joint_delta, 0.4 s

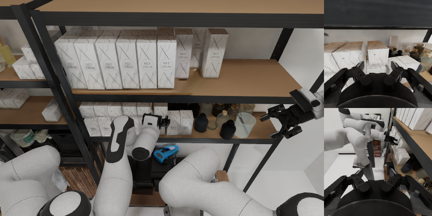R joints 41 -79 -70 -104 -21 56 -141, 180 -621 321, -1 77 -64, 100 0 -1, 85. L joints 41 -79 -102 -141 -10 194 -124, 414 -176 159, 95 -20 -25, -21 -98 0, 85. Camera -326 -200 869, 75 1 -66, 1 -100 0

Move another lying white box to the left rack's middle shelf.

L566498495549506518507501
